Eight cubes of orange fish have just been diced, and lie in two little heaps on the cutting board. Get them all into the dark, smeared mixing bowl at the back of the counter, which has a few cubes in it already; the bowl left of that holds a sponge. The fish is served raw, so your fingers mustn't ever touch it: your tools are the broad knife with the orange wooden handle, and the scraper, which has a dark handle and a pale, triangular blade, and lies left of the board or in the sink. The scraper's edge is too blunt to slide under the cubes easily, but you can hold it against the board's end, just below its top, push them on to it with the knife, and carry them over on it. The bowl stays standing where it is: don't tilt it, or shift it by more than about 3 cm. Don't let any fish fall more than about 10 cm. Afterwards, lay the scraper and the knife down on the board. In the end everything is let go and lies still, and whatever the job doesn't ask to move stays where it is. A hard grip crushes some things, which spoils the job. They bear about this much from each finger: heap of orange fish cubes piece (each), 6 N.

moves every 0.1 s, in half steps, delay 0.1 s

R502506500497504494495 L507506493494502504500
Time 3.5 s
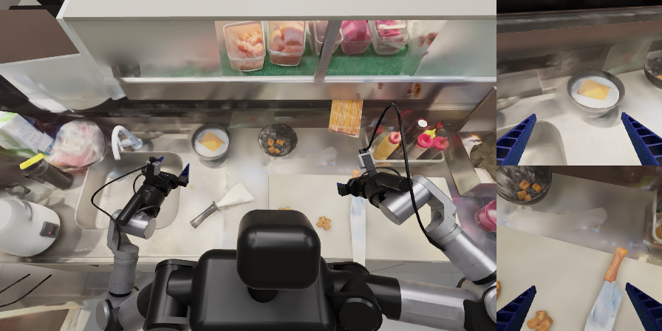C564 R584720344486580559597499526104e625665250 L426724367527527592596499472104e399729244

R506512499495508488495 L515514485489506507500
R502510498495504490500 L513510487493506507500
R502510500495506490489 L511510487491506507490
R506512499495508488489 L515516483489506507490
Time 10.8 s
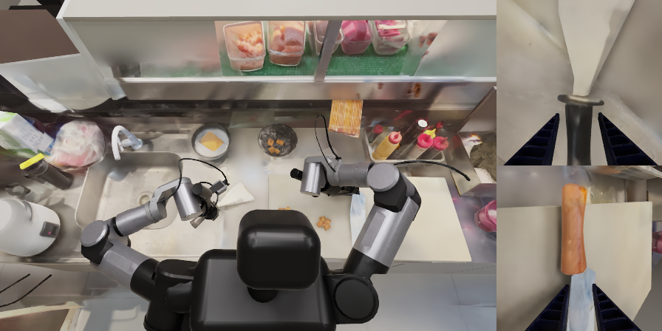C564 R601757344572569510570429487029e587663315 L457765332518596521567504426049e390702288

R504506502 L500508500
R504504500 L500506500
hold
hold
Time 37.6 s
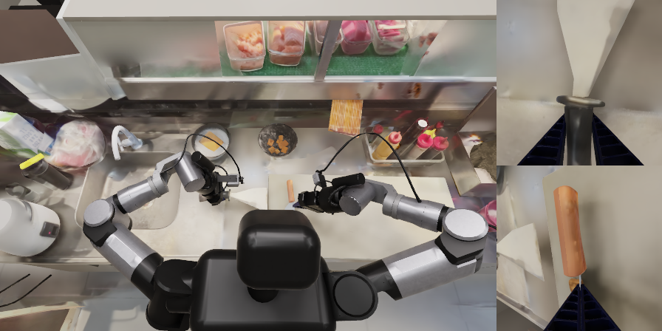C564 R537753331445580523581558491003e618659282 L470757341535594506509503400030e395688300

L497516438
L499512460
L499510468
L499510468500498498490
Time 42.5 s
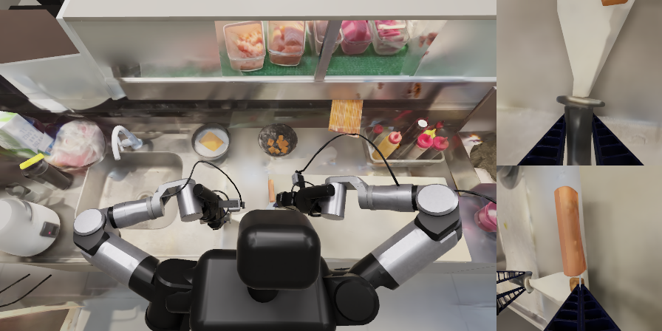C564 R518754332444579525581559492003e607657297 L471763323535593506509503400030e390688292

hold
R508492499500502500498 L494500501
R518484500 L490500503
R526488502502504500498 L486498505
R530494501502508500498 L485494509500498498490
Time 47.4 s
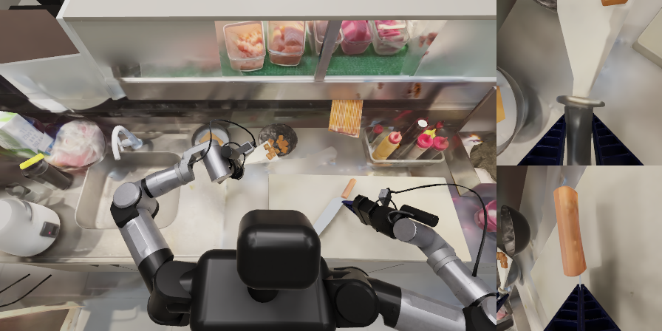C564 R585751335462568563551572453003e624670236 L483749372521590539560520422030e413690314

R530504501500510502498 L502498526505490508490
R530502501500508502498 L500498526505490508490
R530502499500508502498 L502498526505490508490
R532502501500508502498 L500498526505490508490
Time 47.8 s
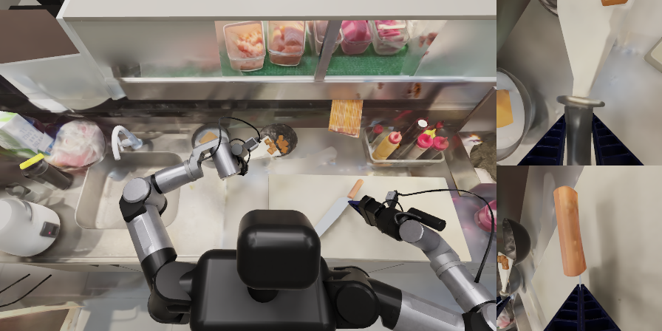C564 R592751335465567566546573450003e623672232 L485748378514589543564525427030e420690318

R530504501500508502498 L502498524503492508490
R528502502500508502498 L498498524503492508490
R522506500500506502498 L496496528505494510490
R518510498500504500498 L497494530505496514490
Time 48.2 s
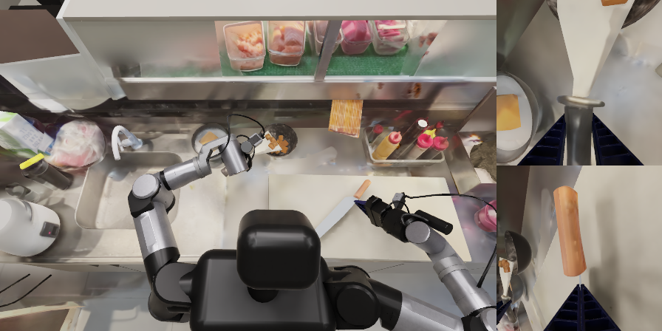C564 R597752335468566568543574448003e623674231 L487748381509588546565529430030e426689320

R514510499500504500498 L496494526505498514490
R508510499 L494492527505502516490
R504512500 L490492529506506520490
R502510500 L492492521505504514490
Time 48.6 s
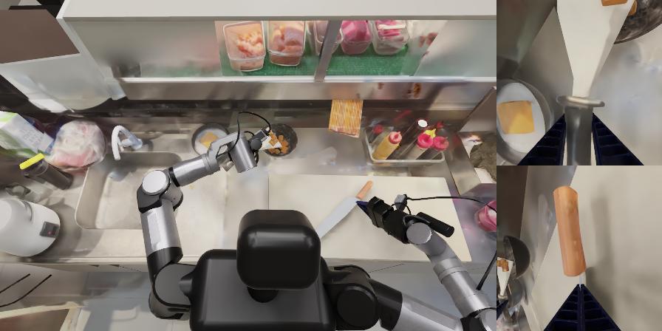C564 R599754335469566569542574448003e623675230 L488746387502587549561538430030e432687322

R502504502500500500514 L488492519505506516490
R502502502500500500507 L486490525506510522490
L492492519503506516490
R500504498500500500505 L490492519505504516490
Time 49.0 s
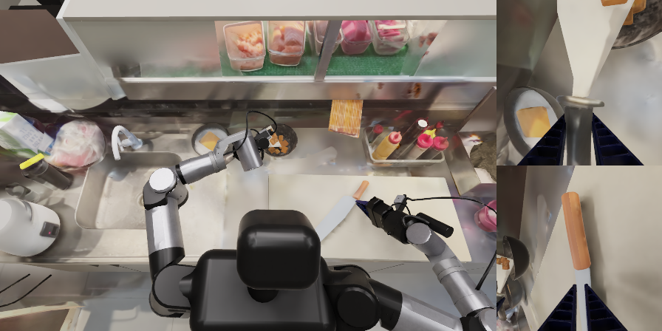C564 R599755335469566569542574448010e623676230 L488745391496585552552547428030e437685323

R500504498500500500507 L488490525506508520490
R500502500500500500505 L490492519503506514490
R504496496500500500507 L490488519505506514490
R505490490500500500507 L492484523506510520490
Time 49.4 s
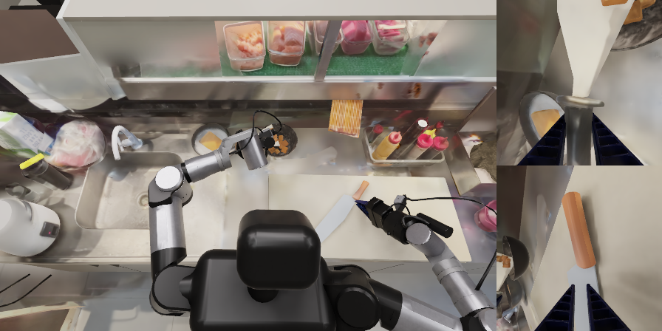C564 R599755335469566569542574448017e623676230 L487743394490583555542554427030e441684324

R503492490 L496486518503506514490
R503490488 L493488515503502512490
R506484481 L491486513503504514490
R508482479 L493484513503506514490
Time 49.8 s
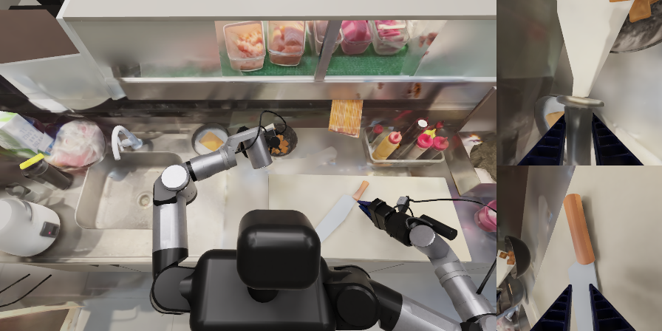C564 R600752333469566569542574448022e622676227 L488741397486580558532559426030e445682324

R506482481 L491484515503504512490
R503480486500500500526 L493484513503504512490
R501476490500500500526 L493482515503506512490
R501474490498498500515 L493484515503506514490
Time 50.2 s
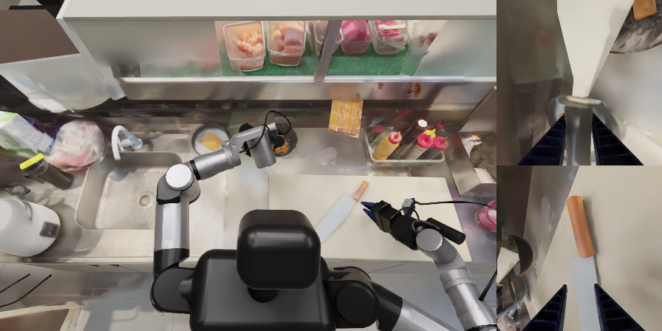C564 R602748330469565569542574448039e619675223 L489738399483578560524563426030e448681324

R503474490 L493484513505504512490
R503478494500500500533 L495486510503504510490
R499482494500500500532 L493488511503504510490
R497484494500500500519 L493490509503502508490
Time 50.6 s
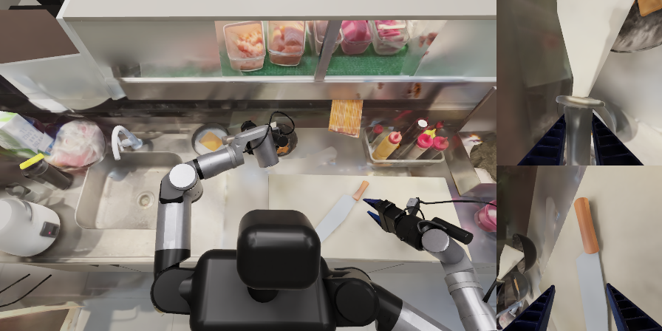C564 R602743329469566569542574448068e618674220 L489735401480575563516566426030e451679324

R500484496 L493490507501502506490
R500486496 L493490509501502506490
R500488496 L493492507503500506490
R498490496 L493494507503500506490
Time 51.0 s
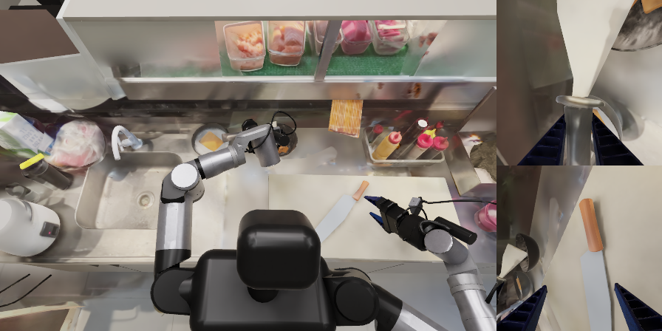C564 R603740328469566569542574448079e617673219 L489734402479574564511567426030e452679324

R498490496 L493492507
R498496496 L490494505500500504490
R500496496498500502525 L492494505
R500494496498500502525 L492496505500500504490
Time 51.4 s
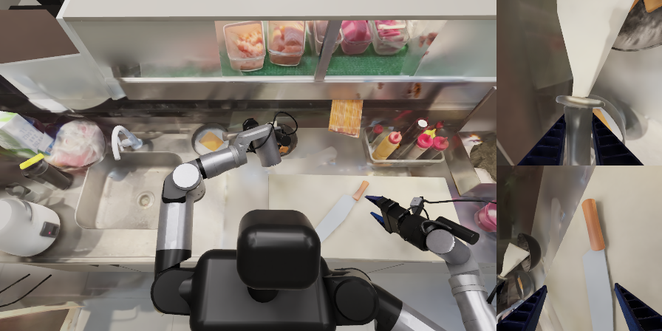C564 R602738328469566569542574448084e617673219 L490733403479573565509567427030e453678324

R502492498500500500514 L492494505
R502494498 L492496505502500504490
R500494496 L492494505
R500494496 L492496505500500504490
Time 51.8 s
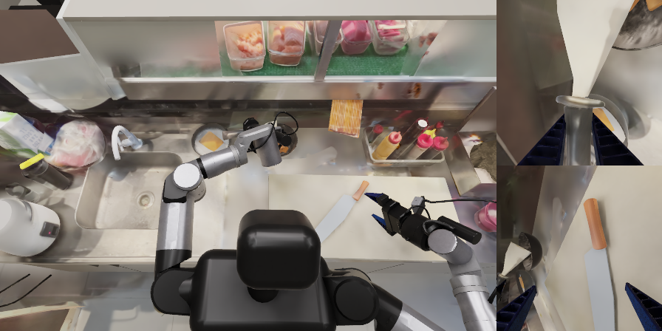C564 R603737327469566569542574448103e617673218 L490732403478573565507568427030e453678324

R500494496 L492494505
R500492498 L492494505500500504490
R500492498 L492494505
R500494496 L492496505502500504490
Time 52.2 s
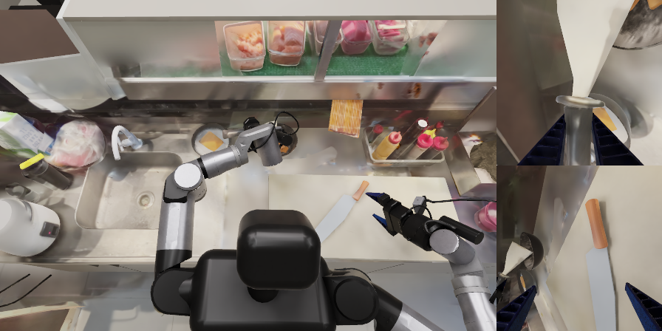C564 R603735327469566569542574448103e616672218 L490732404478572565505568427030e454678324

R500494496 L492496505
R498496498 L492496503
L492496503
L492496503
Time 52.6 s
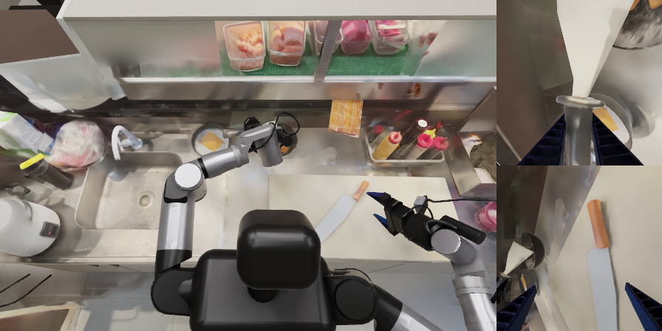C564 R603734327469566569542574448103e616672217 L490731404478572566504568427030e454678324

L490496503
L492498503
L494500503
hold
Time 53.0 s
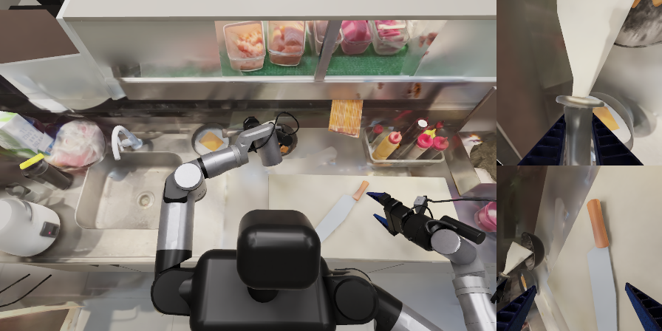C564 R603734327469566569542574448103e616672217 L489731404477571566504569427030e454678324

hold
hold
L499506492497496494490
L499512484495492488490
L496516476494486478490
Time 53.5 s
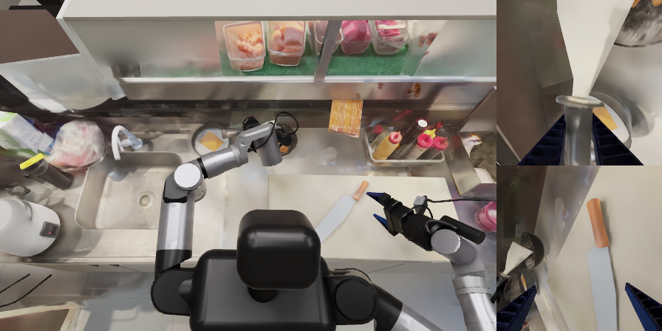C564 R603734327469566569542574448103e616672217 L489732404477572565507568427030e453678324

L495520470494484472490
L497522468492484473490
L499522466491482471490
L497522466491482471490
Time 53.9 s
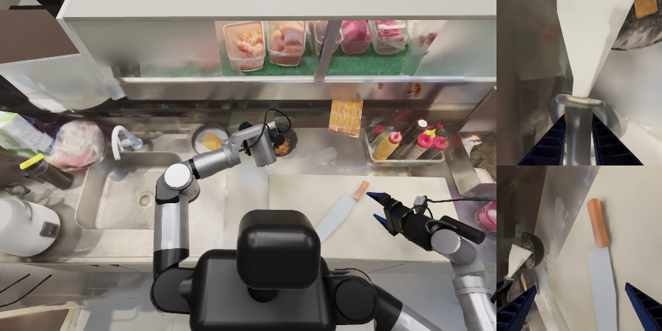C564 R603734327469566569542574448103e616672217 L488736398484579559528561426030e447680324

L495524466491482471490
L499522466491482471490
L499522468491484471490
L501522466491484471490
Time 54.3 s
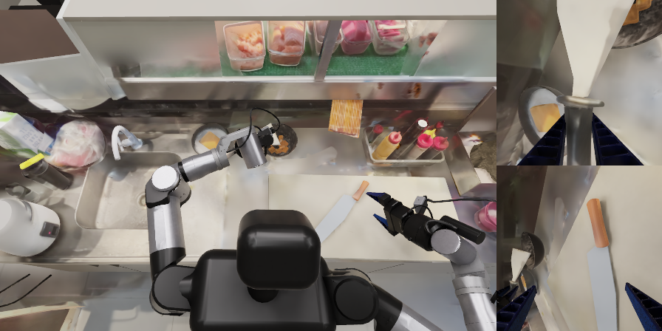C564 R603734327469566569542574448103e616672217 L487741391493585552550548428030e438683324

L501522464491482471490
L516516456492486475490
L526512450490488479490
L539508442491492487490
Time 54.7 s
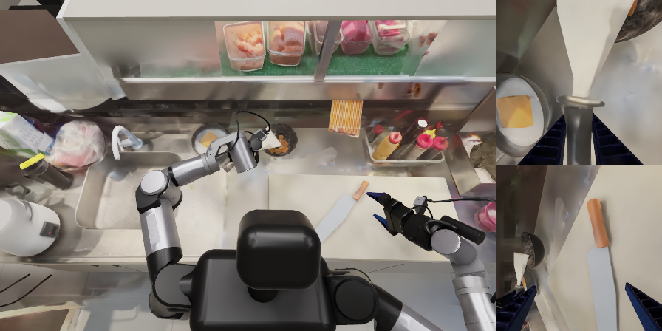C564 R603734327469566569542574448103e616672217 L489745381505589546568531433030e432687322

L541504442493494493490
L544502450493498493490
L542498452494498495490
L546498446494498495490
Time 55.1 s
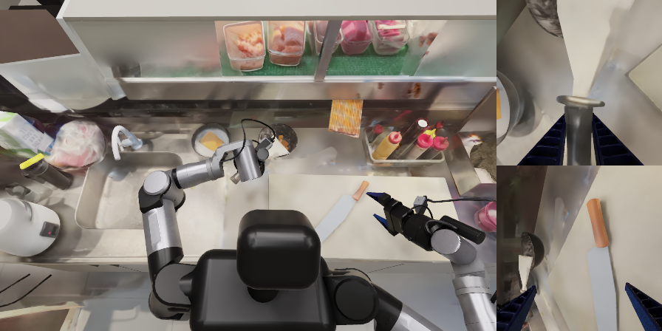C564 R603734327469566569542574448103e616672217 L496746372507590542571526435030e433688322

L549498444494500495490e527484506
L548500446492498497490e529480506
L548500448494498497490
L546502446494498497490
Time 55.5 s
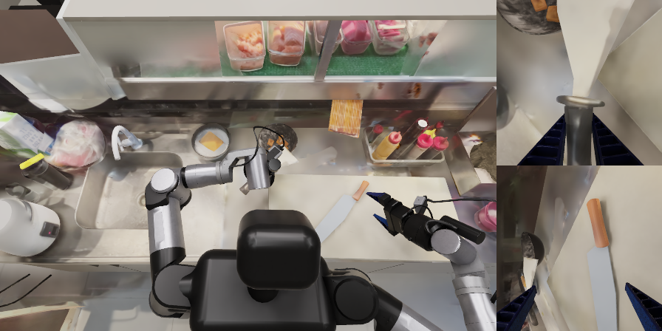C564 R603734327469566569542574448103e616672217 L506746360509592538573520435030e439687323

L543504444494498497490
L547506444492498497490e534484503
L546508446492498497490e534480503
L544508450496498496490
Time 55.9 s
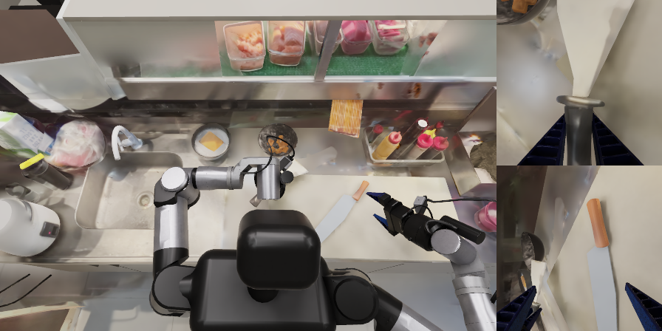C564 R603734327469566569542574448103e616672217 L515747349510594533575515436030e446686324

L546514446494498497490
L544516446492498497490
L542518446492498497490e536494497
L538518451494498497490e534488497
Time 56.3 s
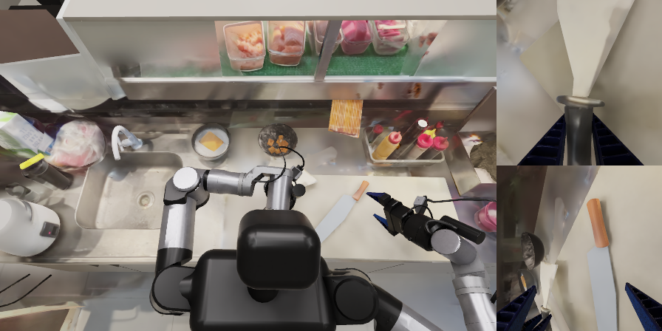C564 R603734327469566569542574448103e616672217 L524750338512595529577509437030e454687324

L533514461496498498490
L524510472
L518512478496498498490
L514514481
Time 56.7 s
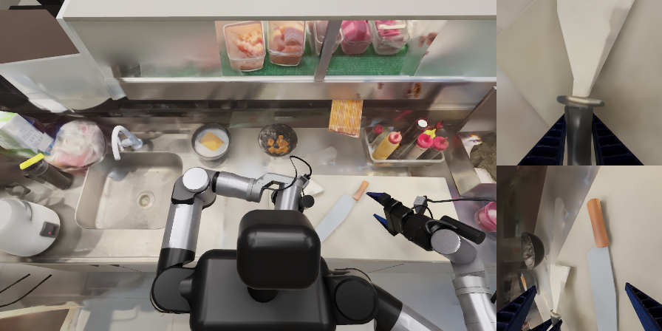C564 R603734327469566569542574448103e616672217 L530753331513596526578507437030e459686323

L515514483e510488499
L513510485e510484499
L509506491498500498490
L507506491
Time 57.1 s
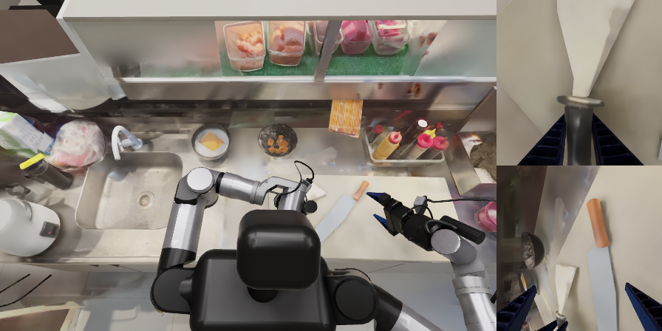C564 R603734327469566569542574448103e616672217 L533755328513596525578506438030e462685323

L505508492
L505512492
L505514494
L504510496e504492500
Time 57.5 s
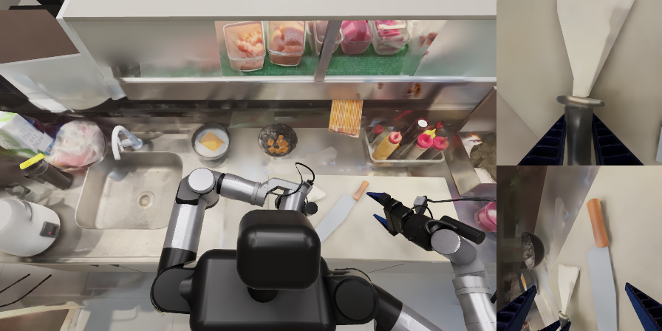C564 R603734327469566569542574448103e616672217 L533757327513596524578505438030e462685323

L502504498e502490500
hold
hold
hold
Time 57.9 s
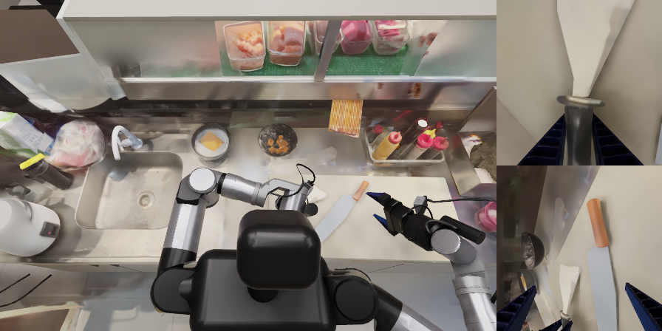C564 R603734327469566569542574448103e616672217 L534758326514596524578504438030e463685323

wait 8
L500502498500498500522
L500502498500498500522
L500502498500500500519
L504498500
L502498500
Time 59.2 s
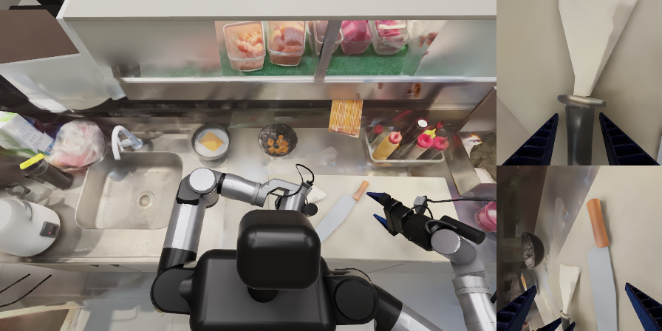C564 R603734327469566569542574448103e616672217 L533759326513596524579504438051e462684323

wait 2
L500472498
L496448496
L476440500500500500508
L452444504500500500508
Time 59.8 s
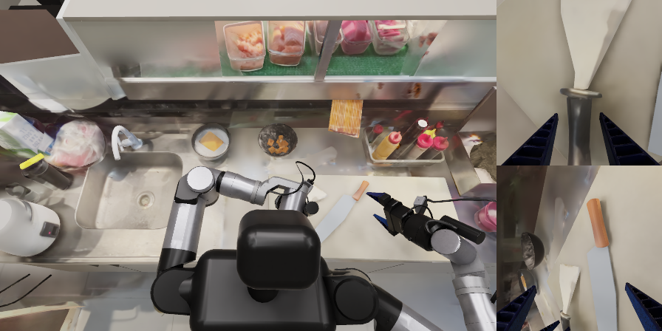C564 R603734327469566569542574448103e616672217 L531750325513596524579504438055e459681323

L438460507502502500520
L434474508500502500517
L430482506498500500509
L458488504e454478498
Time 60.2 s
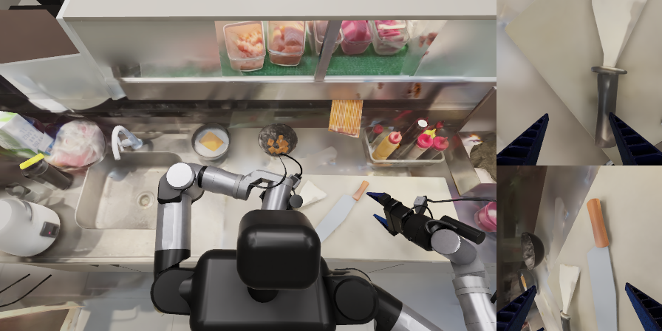C564 R603734327469566569542574448103e616672217 L520744327513596524578504438075e449677324

L456490502500502500516e453476496
L444486505502502500516
L442486507500500500510
L456488504
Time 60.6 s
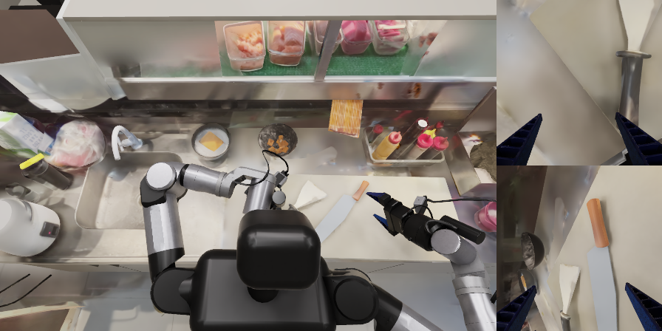C564 R603734327469566569542574448103e616672217 L509741328514596524578505438090e438674323

L464492503500500500512
L470494501500500500512
L476494500500500500507
L480494502
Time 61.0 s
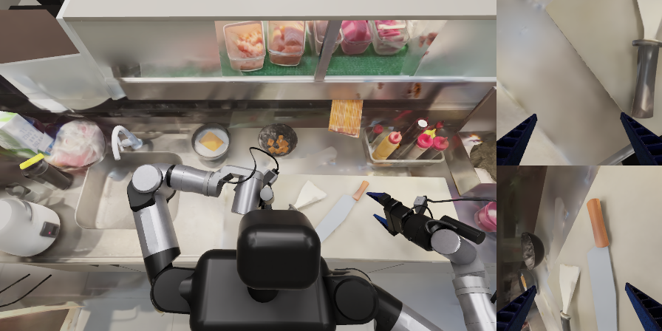C564 R603734327469566569542574448103e616672217 L502740329514596524578505438102e430673321

L484496501
L486496501
L486496499e485486493
L486498501e485486493
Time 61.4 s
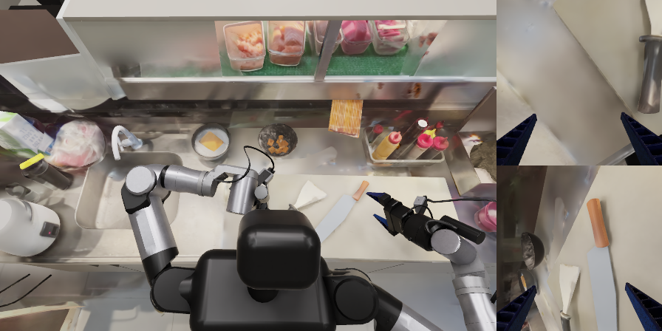C564 R603734327469566569542574448103e616672217 L498739330514596524578504438103e427672320

L486498501
L492500499
hold
hold
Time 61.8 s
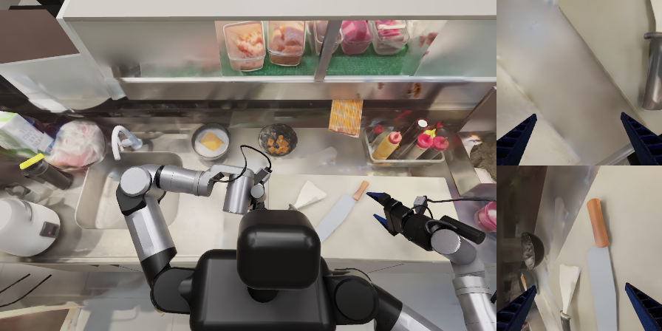C564 R603734327469566569542574448103e616672217 L496738330513596524578505438103e424670319

hold
hold
hold
hold
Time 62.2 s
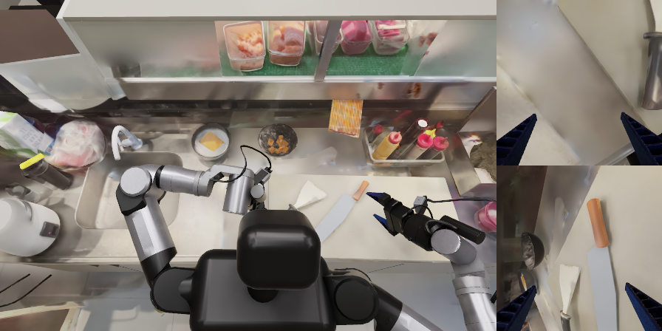C564 R603734327469566569542574448103e616672217 L496738330514596524578505438103e424670319

hold
hold
hold
hold
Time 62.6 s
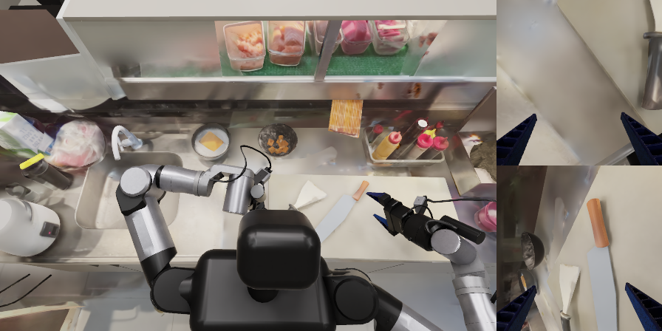C564 R603734327469566569542574448103e616672217 L496738330514596524578504438103e424670319

hold
hold
hold
hold
